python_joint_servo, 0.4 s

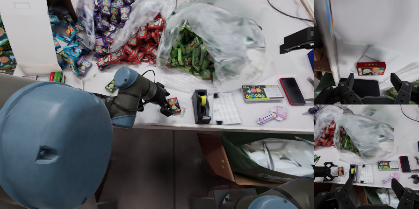R joints -73 -55 -110 -79 83 15, 378 -368 432, 47 -1 -88, -1 -100 1, 88. L joints -104 -115 -126 -13 57 240, 445 -93 38, 11 -56 -82, 98 19 0, 87. Camera 75 5 747, 46 -4 -89, -5 -100 2
right.servo_j([-1.279, -0.967, -1.926, -1.374, 1.444, 0.265])
right.gripper.move(0.088)
left.servo_j([-1.822, -1.999, -2.199, -0.225, 0.995, 4.186])
left.gripper.move(0.087)

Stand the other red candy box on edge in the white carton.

left.servo_j([-1.840, -2.073, -2.192, -0.146, 1.000, 4.174])
